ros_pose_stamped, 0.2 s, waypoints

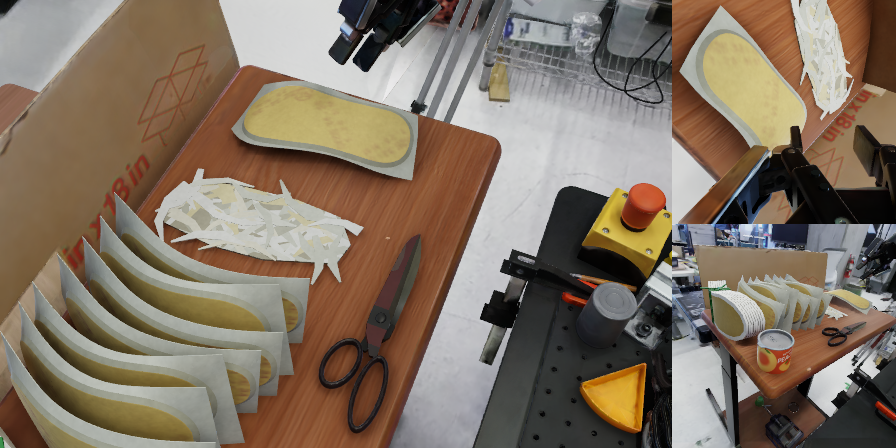R 588 -211 131, 37 58 -73, 27 68 68, 46. Camera 363 353 670, 23 -54 -81, -92 -40 0
pose: {position: {x: 0.5878, y: -0.2113, z: 0.1310}, orientation: {x: 0.198, y: 0.908, z: 0.346, w: 0.129}}
gripper: {position: 0.0457}

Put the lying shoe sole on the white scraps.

pose: {position: {x: 0.6148, y: -0.2440, z: 0.1160}, orientation: {x: 0.093, y: 0.907, z: 0.392, w: 0.127}}
gripper: {position: 0.0464}
